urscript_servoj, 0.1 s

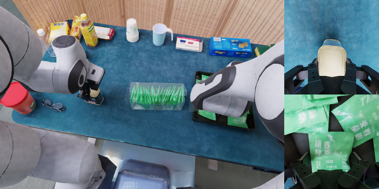R joints 16 15 -7 -151 8 165 -33, 418 -197 15, -1 0 -100, -17 -99 0, 85. L joints 7 -10 12 -171 6 161 55, 305 344 74, 0 0 -100, -100 -6 0, 45. Camera -4 -3 810, 45 15 -88, 31 -95 0
servoj([0.2837, 0.2637, -0.1269, -2.6334, 0.1317, 2.8882, -0.5827]) # right
rq_move(0) # right
servoj([0.1225, -0.1720, 0.2102, -2.9798, 0.1063, 2.8075, 0.9581]) # left
rq_move(120) # left

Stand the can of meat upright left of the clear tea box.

rq_move(120) # right
rq_move(45) # left
